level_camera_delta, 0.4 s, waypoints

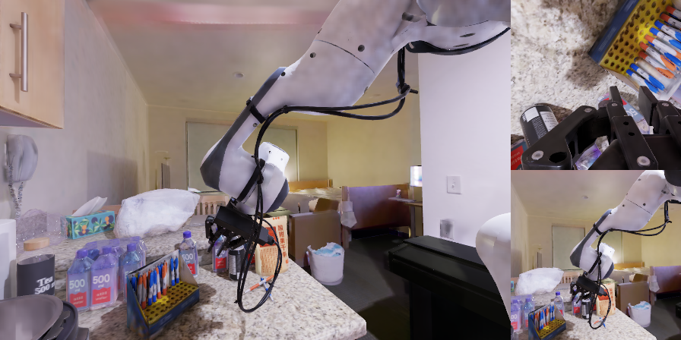R -123 224 561, -52 81 27, -85 -50 -16, 24. Camera 417, 0 -1 100, 100 2 0

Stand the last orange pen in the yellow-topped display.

R576502538471553497499
